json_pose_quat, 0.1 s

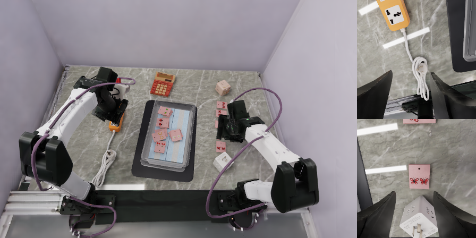R 258 -256 91, 46 0 -89, -13 -99 -7, 55. L 295 226 166, 28 -9 -96, -40 -92 -3, 57. Camera -185 21 933, 53 -7 -84, -4 -100 7
{"right": {"position": [0.258, -0.256, 0.091], "rotation": [0.019, -0.969, 0.073, -0.234], "gripper": 0.055}, "left": {"position": [0.295, 0.226, 0.166], "rotation": [0.015, 0.967, -0.205, 0.148], "gripper": 0.057}}

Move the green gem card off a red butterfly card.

{"right": {"position": [0.258, -0.254, 0.157], "rotation": [0.020, -0.970, 0.065, -0.234]}, "left": {"position": [0.287, 0.225, 0.165], "rotation": [0.027, 0.965, -0.213, 0.148], "gripper": 0.056}}
